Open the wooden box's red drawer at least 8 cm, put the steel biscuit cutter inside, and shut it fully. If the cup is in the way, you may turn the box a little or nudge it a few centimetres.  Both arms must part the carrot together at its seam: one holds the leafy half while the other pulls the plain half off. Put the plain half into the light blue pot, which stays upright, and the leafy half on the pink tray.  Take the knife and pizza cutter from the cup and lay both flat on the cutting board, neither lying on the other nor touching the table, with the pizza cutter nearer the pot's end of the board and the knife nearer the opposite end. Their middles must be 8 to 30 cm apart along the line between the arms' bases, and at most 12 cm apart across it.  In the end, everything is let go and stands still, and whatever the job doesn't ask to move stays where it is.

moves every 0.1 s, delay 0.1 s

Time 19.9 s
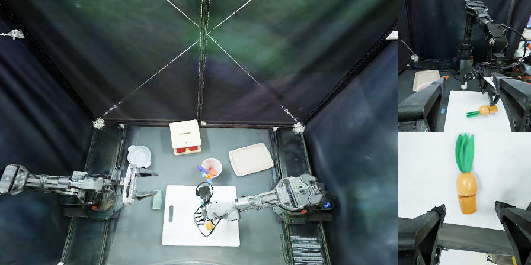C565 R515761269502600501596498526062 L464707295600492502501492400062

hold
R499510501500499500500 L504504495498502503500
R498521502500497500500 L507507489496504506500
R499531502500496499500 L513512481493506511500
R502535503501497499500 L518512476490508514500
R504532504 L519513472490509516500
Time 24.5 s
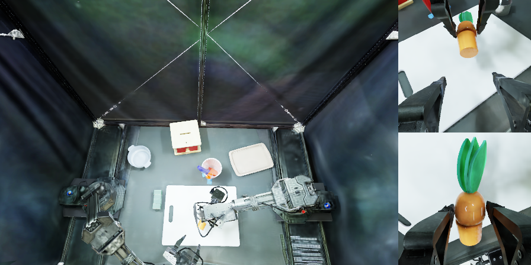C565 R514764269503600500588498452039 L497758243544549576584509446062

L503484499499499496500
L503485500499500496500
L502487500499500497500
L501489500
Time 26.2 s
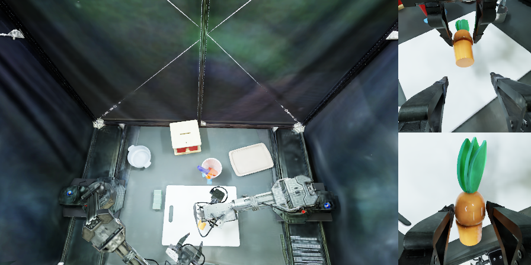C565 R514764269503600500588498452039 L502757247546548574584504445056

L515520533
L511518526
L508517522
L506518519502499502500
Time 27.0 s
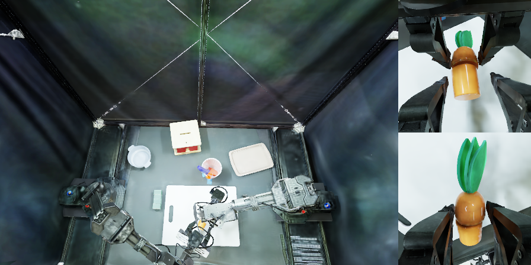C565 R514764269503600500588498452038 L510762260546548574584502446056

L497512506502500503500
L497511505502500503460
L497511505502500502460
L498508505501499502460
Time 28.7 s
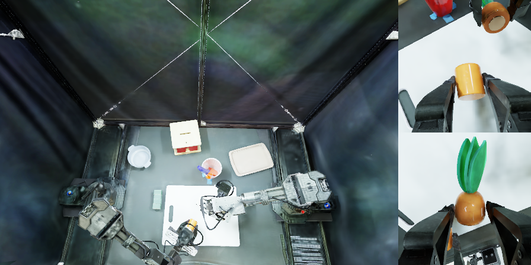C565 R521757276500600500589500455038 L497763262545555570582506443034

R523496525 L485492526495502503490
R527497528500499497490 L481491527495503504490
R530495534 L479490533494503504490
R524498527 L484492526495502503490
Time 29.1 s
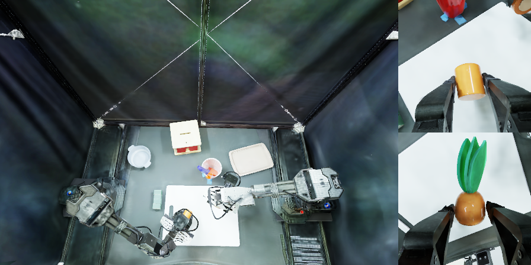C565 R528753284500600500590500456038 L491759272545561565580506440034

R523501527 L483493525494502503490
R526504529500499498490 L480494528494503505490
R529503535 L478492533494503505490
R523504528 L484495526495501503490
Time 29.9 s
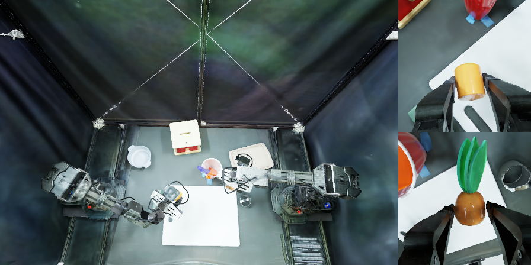C565 R543750303500600500591500458038 L479754293542573554576505435034

R522510527 L481499524495501503490
R525511529500499497490 L478501524495502504490
R528512535 L475500530495501504490
R523512527 L482501523496500503490
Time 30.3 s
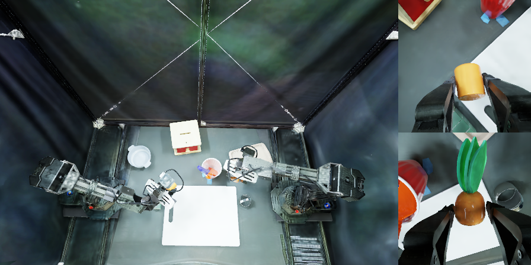C565 R550751313500600501591500460038 L472752302541577549574503433034

R523514526 L482503520496500503490
R525516528499500498490 L479504521496500504490
R528517533499500498490 L476504525495500505490
R523515526 L482504519496499503490
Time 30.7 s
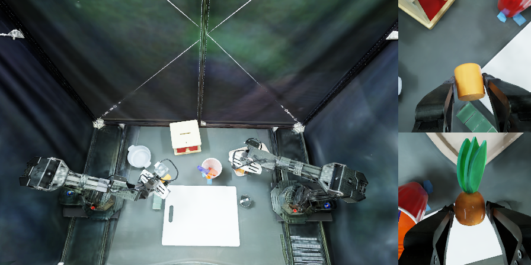C565 R557753323500600501592500460038 L465751311538581545573503432034

R521521522499501497490 L482505519496499503490
R521528522499500497490 L479506520496500504490
R524533526498500497490 L475506525495499504490
R521528520498501497490 L482506518496498502490
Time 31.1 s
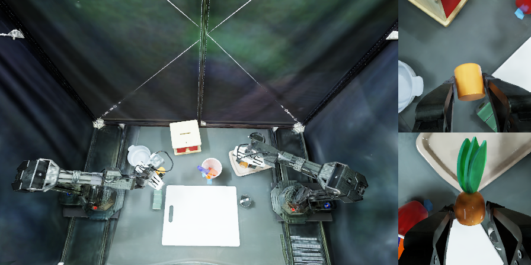C565 R563758332499600502592501461038 L458751319535583542573504432034

R518529515498501497490 L481506518495498502490
R516533511498501497490 L478507520495499503490
R517536511497501497490 L473507526495497503490
R513526507497501497490 L472508527495497503490
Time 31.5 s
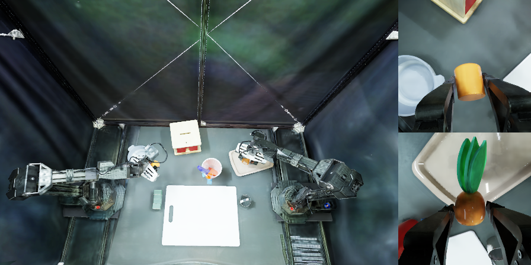C565 R567765338499600502592502461038 L450751328532586539574503433034

R510517502497501497490 L472508526495498503490
R507512498498500497490 L474508525495497503490
R506511497498500497490 L474510524494497502490
R506511497498500497490 L476512522494498502490
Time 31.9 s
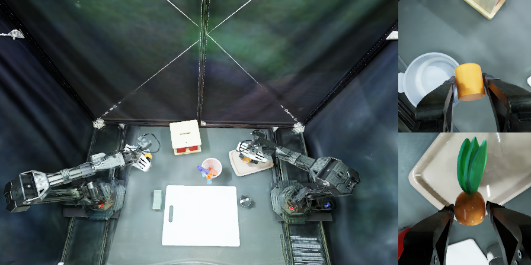C565 R568768340500600502592501461038 L440753338528589537575504434034

R506511497497500497490 L479512520495497501490
R505508498498500498490 L484511515496497501490
R504505499 L488512510496499501490
R502502500 L491513506497499501490
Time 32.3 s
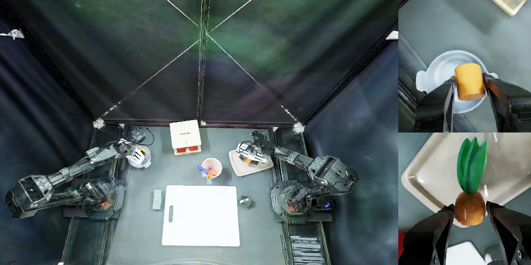C565 R570770339502600501592499461038 L433755345526590534576503435034

L493513504
L494513503
L496511503
L496511503497500500490
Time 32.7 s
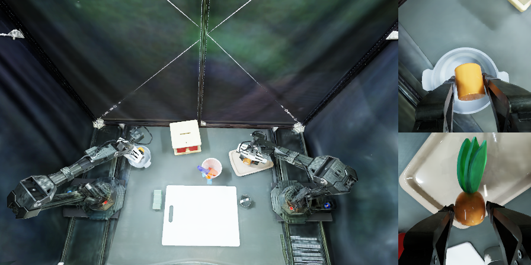C565 R570770339502600500592498461038 L429757346525591534576503435034

L496511503
L496510503
L497509502
L499507501
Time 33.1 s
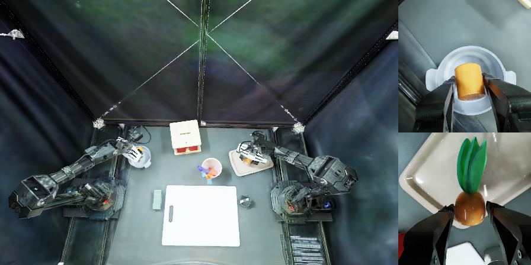C565 R570770339502600500592498461038 L427759348525591532576502435034

L501506500
L502505499
L502505499
L502505499
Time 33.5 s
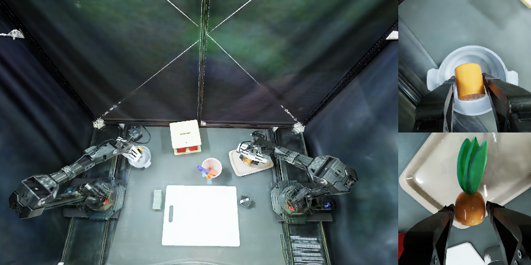C565 R570770339502600500592498461038 L427760348525591532576502435034

L502504500
L501502500
hold
hold
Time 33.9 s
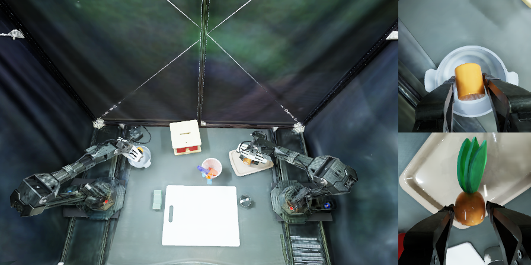C565 R570770339502600500592498461038 L427761348525592531576501436034

hold
L500509498
L500518497
R502507500 L500525497
R503514500 L501527497
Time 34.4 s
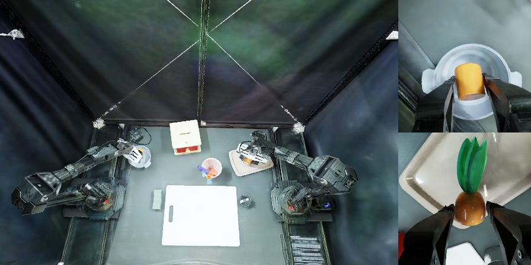C565 R570771339502600500592498461038 L427765347524592531576501436034

R504517500 L502526496
R504516500 L502524496
R502511500 L502514497
R501505500 L501506498
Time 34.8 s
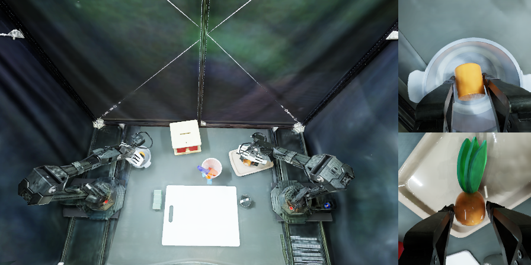C565 R571776339502600500592498461038 L427773346524592531577502436034

R501502499500500500518 L501501499500500500514
R500501500500500500518 L501500499500500500512
R500500500500500500515 L501500499500500500510
hold
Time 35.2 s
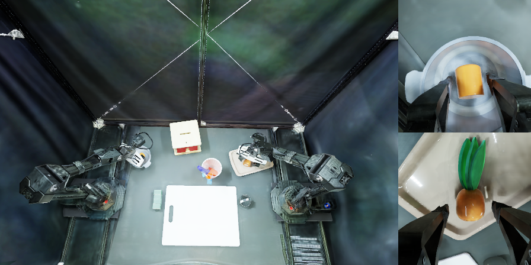C565 R571777339502600500592498461054 L427774346524592531577502436045

hold
hold
hold
R499487500 L500488499
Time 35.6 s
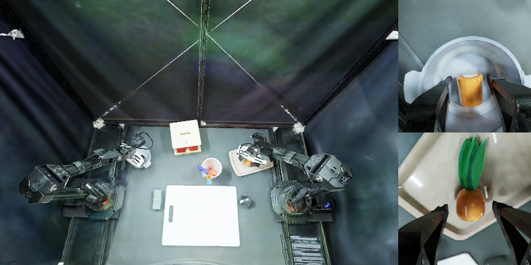C565 R571777339502600500592498461055 L427774346524592531577502436045

R499474500 L499477498
R488456498500500501493 L503459498
R477445496500500502493 L507446499500501499500
R466441490498500503500 L524447497497505500500
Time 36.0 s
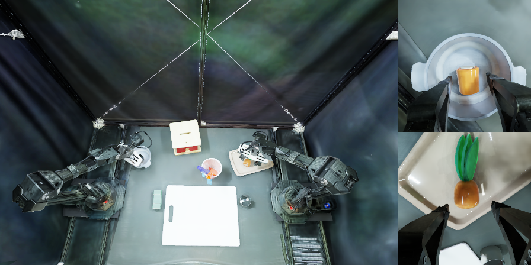C565 R571768339504600498592496460051 L427766344523593530577501436045

R459440485498499503500 L539453495494508501500
R461448485498499503500 L545466493494510501500
R465455486498499503500 L543476494494509501500
R468459488499499504500 L540480496495508501500
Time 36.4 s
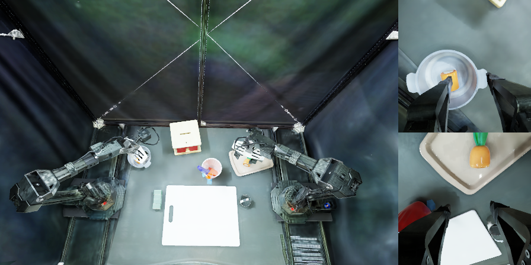C565 R560751334503600494592495460049 L438753342524595521570498429045

R476471492499499503500 L528485498496505500500
R474475490 L523486499497504499500
R470474488498500502500 L523486500497504499500
R465470485498499502500 L525485499497505499500
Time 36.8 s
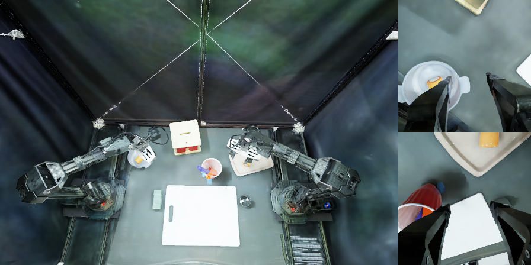C565 R552742332501600492592496460049 L448749340523596513566495425045

R473478488498498502500 L520488499498504499500
R471480488498499502500 L512491501
R466480486498499503500 L506493503
R461479482498499503500 L505493503
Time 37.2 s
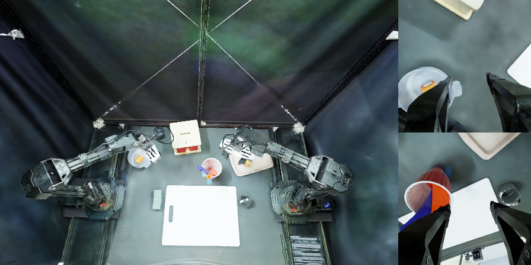C565 R543736328500599489592495460049 L452748339523597510563493423045

R470483485499499503500 L504493503
R469486485499499502500 L503495502
R467487486498499502500 L501497501
R466488484498499503500 L501498501
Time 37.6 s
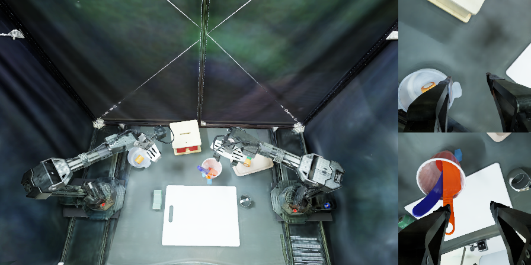C565 R533732324500599487592495461049 L453746340524597510562493422045

R470488484499499503500 L500498501
R479490488
R482491490499499502500
R483492491
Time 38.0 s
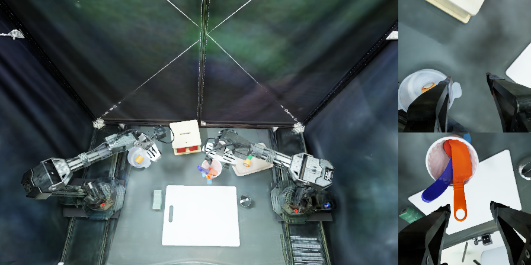C565 R525731321499599485592495461049 L453746340524596510562492422045

R484492491
R485492490
R487492491
R488492492499499503500
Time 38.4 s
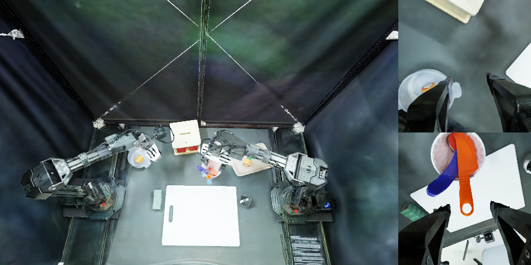C565 R521731319499599484592495461049 L453746340524596510562492422045

R488492491499499503500
R488492492
R490492492
R493491493
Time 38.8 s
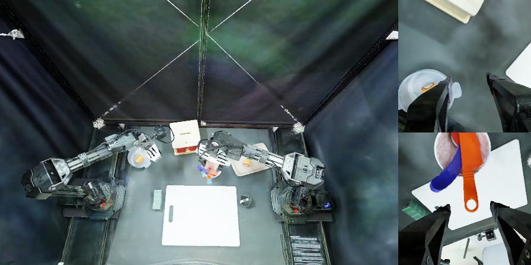C565 R518731318499599483592495461049 L453746340524596510562492422045

R495491494
R496492495
R496492495
R496492495
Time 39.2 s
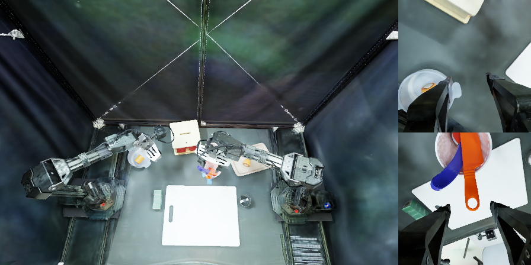C565 R517730318498599483592495462049 L453746340525596510562492422045

R497493496
R498495497
R499496499
R500496499
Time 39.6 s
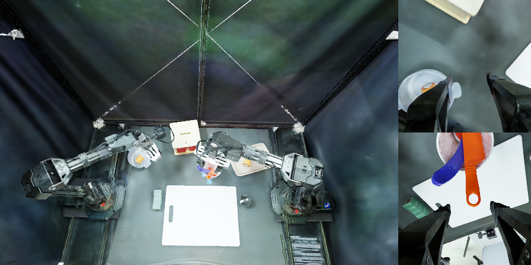C565 R516729317497599483592496462049 L453746340525596510562492422045

R500497500
R501498500
R500498500
R500498500
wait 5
R502511498500498500500
R503521496500496501500
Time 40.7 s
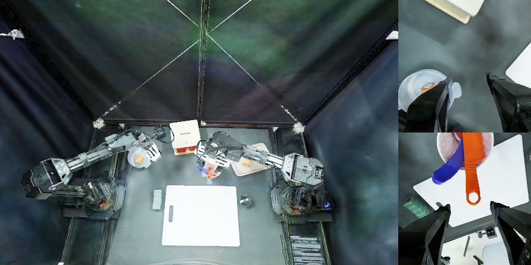C565 R516729317497599483592497462049 L453746340525596510562492422045

R505531494500495500500
R506534494500495500500
R504530495500496499500
R503526496
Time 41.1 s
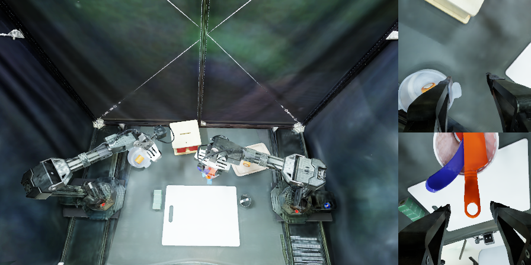C565 R517737315496599484594498466049 L453746340525596510562492422045

R503523496
R503524496
R502518497
R503513498
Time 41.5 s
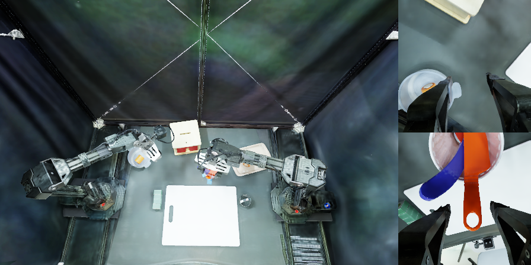C565 R517742314495599484594499467049 L453746340525596510562492422045

R503511499
R503510499
R503510499499499498460
R503510499499499498460
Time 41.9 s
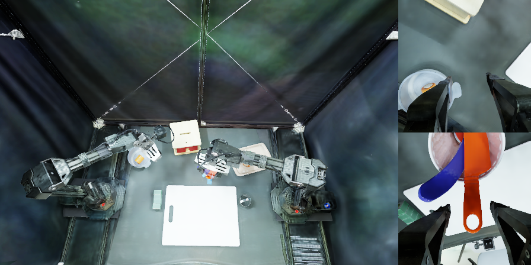C565 R517743314495599484595499467041 L453746340525596510562492422045

R503508500499499498466
R502506500499500499477
R501506500499500499477
R501506500499500499477
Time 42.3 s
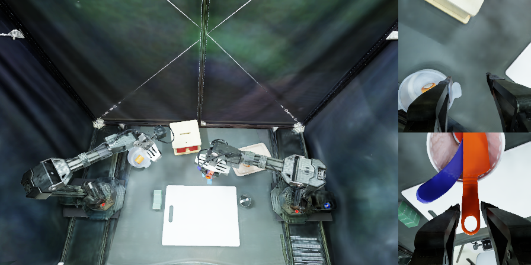C565 R517744314495599484595499468024 L453746340525596510562492422045

R501494500
R501482501
R501469500500501498490
R499460500501501499490
R497455498504500501490
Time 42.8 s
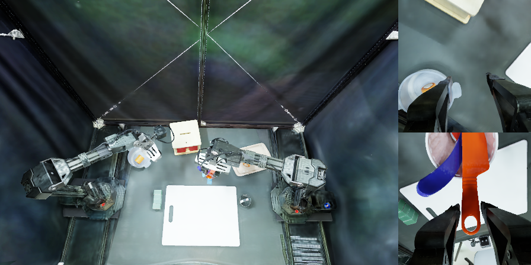C565 R518739313498599483595496469024 L453746340525596510562492422045

R496452496505499501490
R496451495506498501490
R499460485512496501490
R502472477517494500490
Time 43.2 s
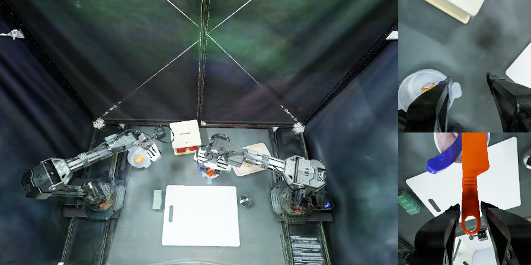C565 R517725312500599489596496471024 L453746340525596510562492422045

R504489468520492500490
R506499466521492500490
R506503479514495500490
R507507481514495500490
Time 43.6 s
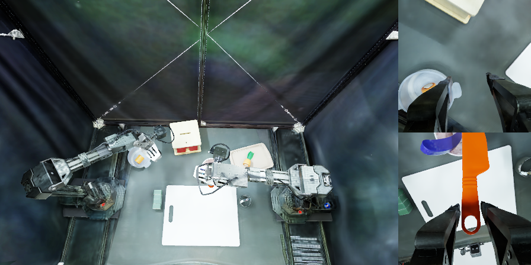C565 R518724300503599511598499480024 L453746340525596510562492422045

R509510480517496500490
R507507481514496500490
R506508476514494500490
R507510477517495500490
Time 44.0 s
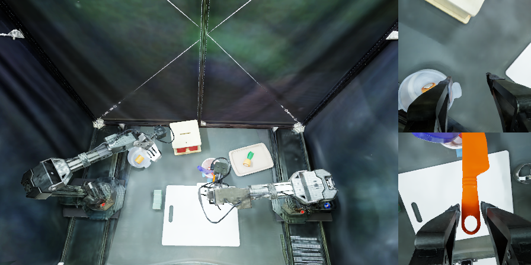C565 R520728292504596528599500486024 L453746340525596510562492422045

R506507483513496500490
R506510478513494499490 L509496497498503501500
R506516479516495499490 L519491495496505501500
R505515482514496499490 L519494494496505501500
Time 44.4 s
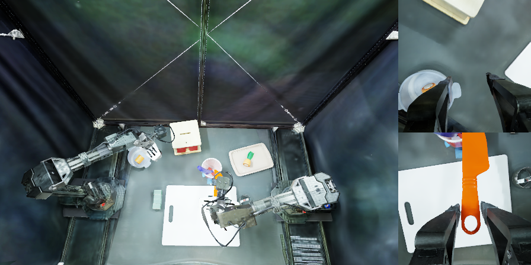C565 R523732284503590543600501492024 L455745340524597509562492422045

R505519479513495498490 L525491490495508502500
R505524480514496498490 L532488488493510502500
R506527480515496498490 L535487487492511502500
R506530479513495498490 L536487487492511502500
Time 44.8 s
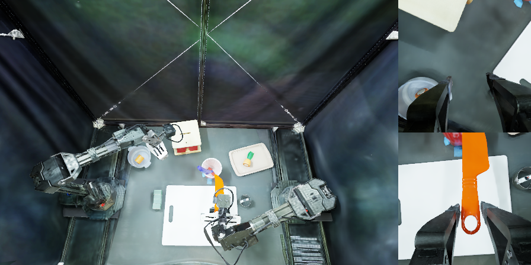C565 R524740275501582557600500498024 L464741338523597501555487417045

R505532482512496498490 L537487487492510502500
R504534485511497499490 L538486486492511502500
R503524491508498500490 L527490488494508502500
R502524490506498500490 L527492488495508501500
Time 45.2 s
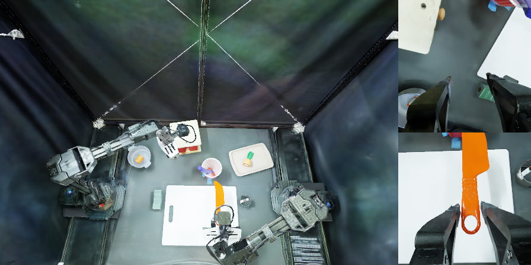C565 R526751268500574567600497503024 L476736335520597489546481413045

R502529490506498500490 L532492488494509501500
R503536488508498499490 L539491485492511502500
R502525491506498500490 L528494487494509501500
R502521493505498500490 L528496487495508501500
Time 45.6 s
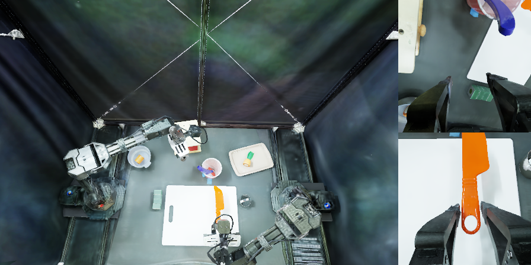C565 R527762263499569572600496505024 L487734333516597480538475411045

R501519495504499500490 L530496488495508501500
R502520496504499500490 L530496487494508501500
R501517495503499501490 L526496487495508500500
R500510497 L517496490497506500500
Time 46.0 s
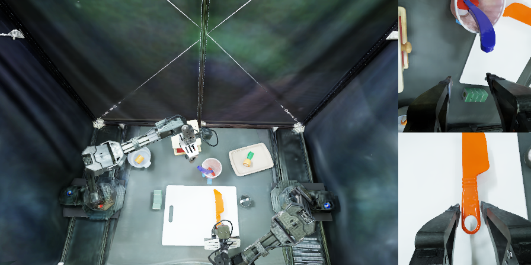C565 R528769261498566575600495507024 L497734330513595473532470410045

R500508499 L514496491497505500500
R500507501 L514495491497504500500
R500507501 L513496491498504500500
R500507501502500500490 L511496490498504499500
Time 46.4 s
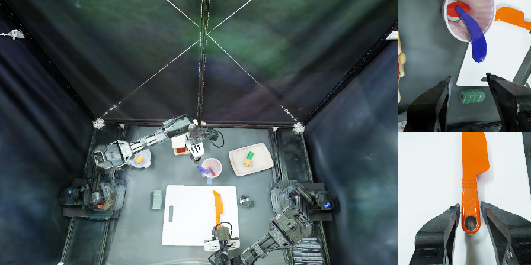C565 R528773260498566575600495507024 L502734329510594469528467410045

R500506501 L510496491498503499500
R500505501 L510496491498503500500
R500504500 L509496492498503500500
R499504500 L508495492498503500500
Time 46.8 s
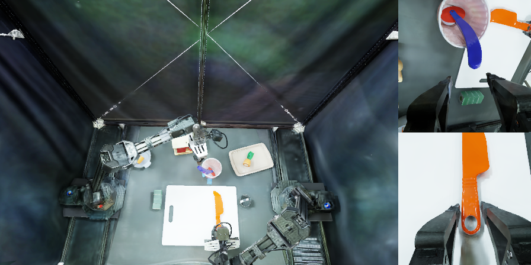C565 R528776260498565576600494507024 L505734329509594467526465410045

L506494492
L503495493
R499498500 L502495493
R499498500 L501495493
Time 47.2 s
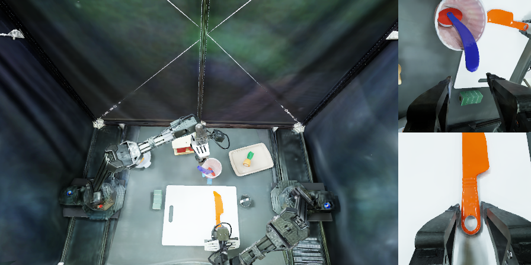C565 R528777260498565576600494507024 L506734328508593465524464410045

R499498500 L501495493
L501495493
L501495495
L500496497
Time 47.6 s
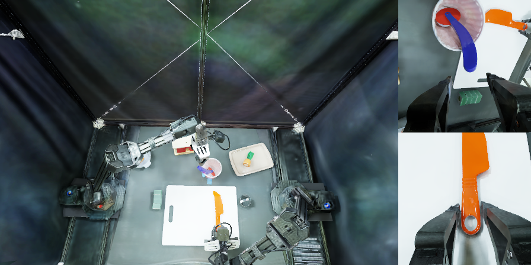C565 R528777260498565576600495507024 L507734327508593465524464410045

L500497499
L499497500
L499497500
L500497500
L499498500
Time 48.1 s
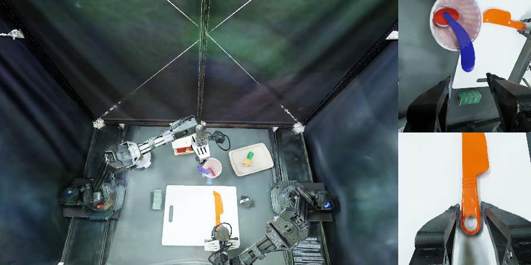C565 R528777260498565576600495507024 L507733326508593465523464410045

hold
hold
hold
hold
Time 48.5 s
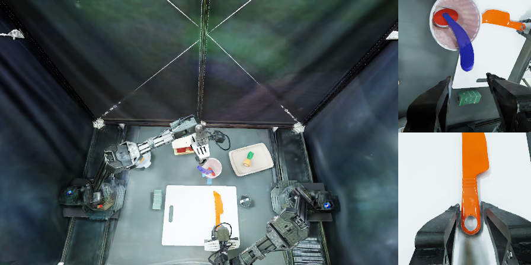C565 R528777260498565576600495507024 L507733326509593465523464410045

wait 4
R500500501500500500522 L502510497501498499500
R500500501500500500522 L504521492501496499500
R501500501500500500517 L505528489502495500500
L505530487501495500500
